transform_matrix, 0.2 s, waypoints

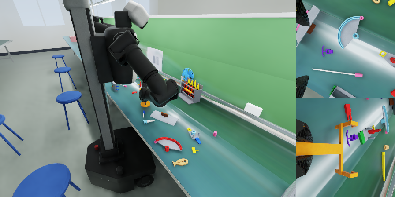R 178 61 31, 25 77 -59, 95 -31 0, 24. L 96 564 265, -17 0 -99, -73 -68 13, 92. Camera -78 -940 647, 23 83 -51, 96 -27 0
right matrix: 0.185 0.951 0.246 0.178 0.565 -0.308 0.766 0.061 0.804 -0.002 -0.594 0.031; gripper: 0.024
left matrix: 0.668 -0.725 -0.168 0.096 -0.736 -0.677 -0.005 0.564 -0.110 0.127 -0.986 0.265; gripper: 0.092

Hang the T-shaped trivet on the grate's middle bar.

right matrix: 0.182 0.951 0.249 0.181 0.566 -0.309 0.764 0.062 0.804 0.002 -0.595 0.055; gripper: 0.012
left matrix: 0.667 -0.726 -0.169 0.096 -0.737 -0.676 -0.003 0.564 -0.113 0.127 -0.986 0.265
